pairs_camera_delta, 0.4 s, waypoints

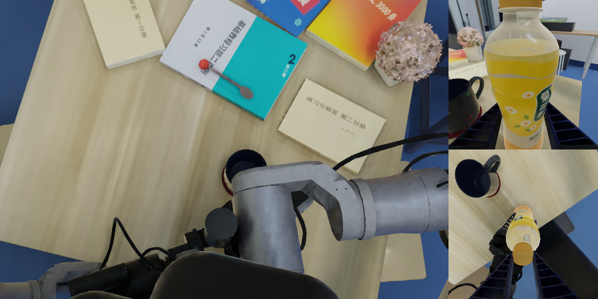R 33 158 896, 0 22 98, 65 74 -17, 29. L 44 183 1015, 95 -27 17, 30 93 -22, 55. Camera 1124, 0 -23 -97

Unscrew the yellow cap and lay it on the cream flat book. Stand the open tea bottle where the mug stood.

R: position x=+0 y=-1 z=-2 rotation rx=+0.1 ry=-11.0 rz=-47.3 grip=-29 | L: position x=-1 y=+1 z=+0 rotation rx=-0.2 ry=-0.2 rz=+0.4 grip=-41
